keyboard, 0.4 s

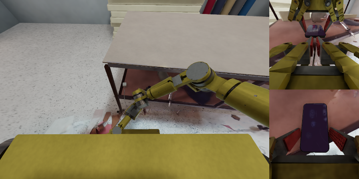R 120 731 450, 30 82 48, 84 0 -54, 74. L 71 733 381, 53 29 79, 83 -1 -56, 8. Base. Camera 770, 0 83 56, 100 0 0

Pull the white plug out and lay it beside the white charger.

R> x41 L> a4 s6 x8
